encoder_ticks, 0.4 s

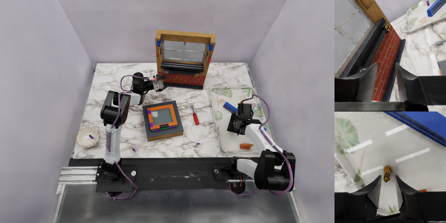R joints -6 66 31 -27 7 11, 229 -338 37, 45 -16 -88, -31 -95 1, 30. L joints -16 129 76 57 60 31, 500 22 138, 24 -97 2, -80 -21 -56, 40. Camera -167 47 949, 50 -1 -87, -2 -100 0
1984,2794,2403,1736,2123,2173,30,1871,3517,2913,2698,2731,2398,40

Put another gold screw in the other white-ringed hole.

1979,2825,2394,1791,2117,2166,30,1871,3517,2913,2698,2731,2398,40
